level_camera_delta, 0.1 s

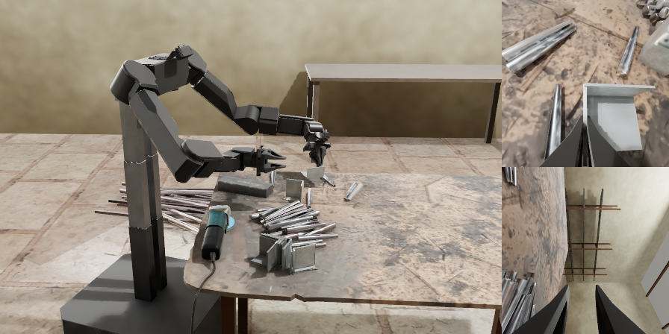R 114 623 1756, 97 0 -24, 0 -100 0, 27. L 283 729 2015, 11 70 -71, -95 -14 -29, 3. Camera 804, 0 34 94, 100 0 0

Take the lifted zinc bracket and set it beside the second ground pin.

R500500498500500500501 L503528514500502502497
